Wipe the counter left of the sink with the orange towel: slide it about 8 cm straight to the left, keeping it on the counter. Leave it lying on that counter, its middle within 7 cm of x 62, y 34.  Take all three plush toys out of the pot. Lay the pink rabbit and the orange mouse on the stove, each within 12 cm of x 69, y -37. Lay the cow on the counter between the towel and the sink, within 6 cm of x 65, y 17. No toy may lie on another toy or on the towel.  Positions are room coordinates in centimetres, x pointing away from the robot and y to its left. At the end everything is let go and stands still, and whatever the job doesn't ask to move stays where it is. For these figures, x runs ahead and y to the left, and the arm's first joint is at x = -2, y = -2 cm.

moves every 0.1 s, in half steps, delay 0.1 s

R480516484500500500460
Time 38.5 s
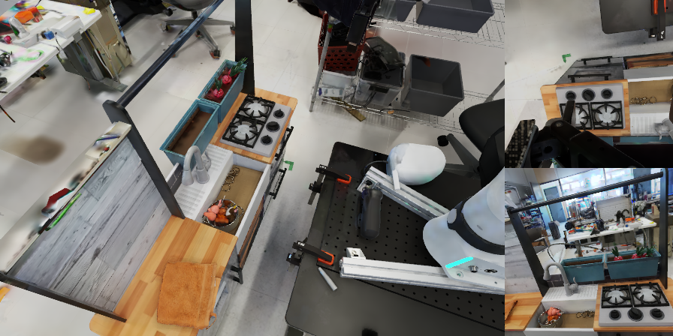C556 R559596400504599514454515412091e638510306

R460532468498500500460
R449540458498500500463
R439548448498500502473
R438552444498500502483
R437554441497500503493
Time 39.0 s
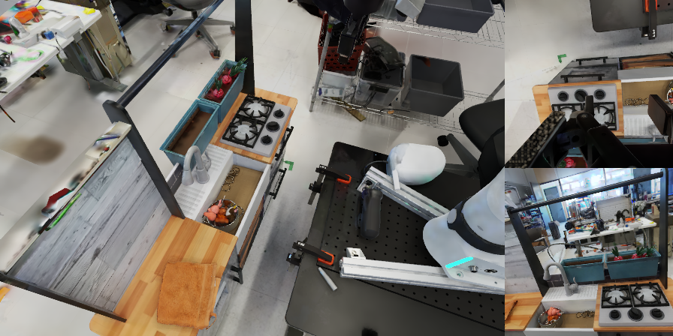C556 R552603393505599514455514412050e636510307

R452544452
R452544452
R450544450
R443550441
R451542450
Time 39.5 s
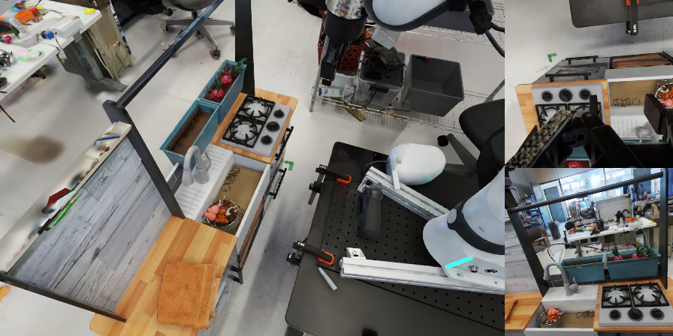C556 R543612384505599513456513411050e632509308

R451544448497500503500
R449546448
R444550443
R454542451
R451544450497502503500
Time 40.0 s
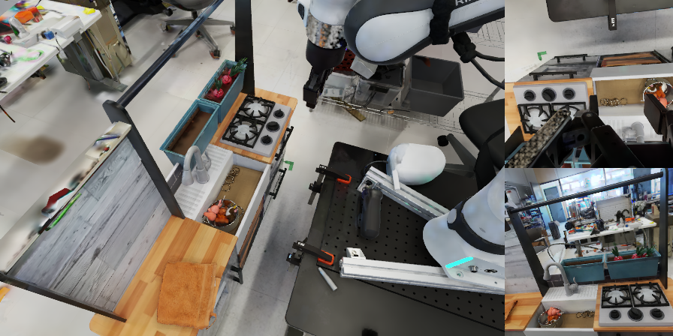C556 R535619376504599512456513411050e627509310

R449546446
R443550441
R454542451497500503500
R451544450
R449546448
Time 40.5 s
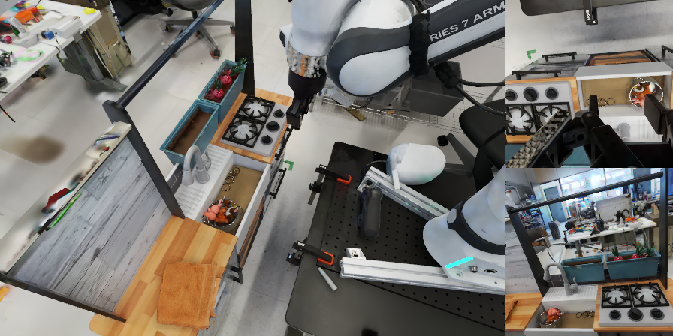C556 R526627366504599511457511410050e620509312

R443552441497502503500
R451542450
R449544448
R443544449496502501500
R436548443
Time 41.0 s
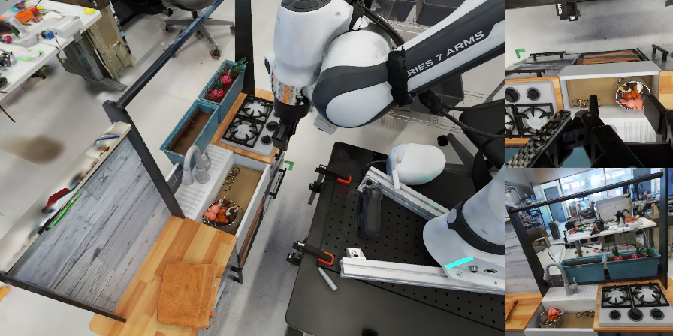C556 R519636357503599510457510410050e612510314

R444540453496502501500
R442544452494502501500
R439546450
R436550445
R444540453
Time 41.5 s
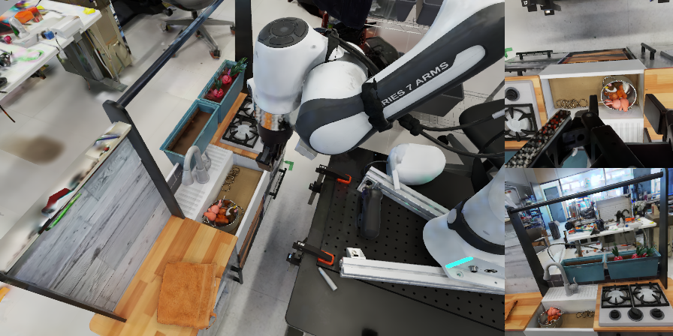C556 R510644348503600508458509410050e603512316

R443544449496500501500
R439546450
R436550445
R444542453
R442544454498500502500
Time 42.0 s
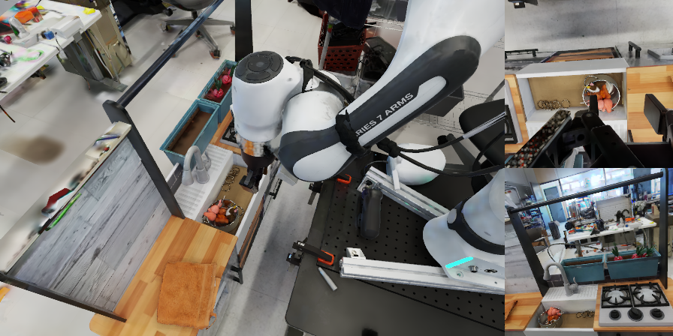C556 R501654337502600506458506409050e592516318

R440546452
R435552449
R445542457
R443546456498500500500
R440548454
